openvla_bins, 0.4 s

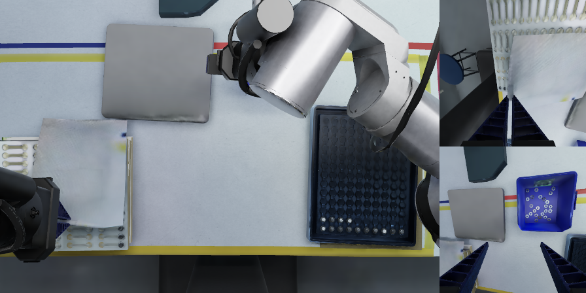R 46 -130 680, -16 -18 97, 98 5 17, 90. L -265 128 686, 2 24 97, -1 -97 24, 8. Camera 848, -2 -2 -100

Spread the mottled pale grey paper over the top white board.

94 130 143 137 120 132 221 129 153 155 122 128 127 0
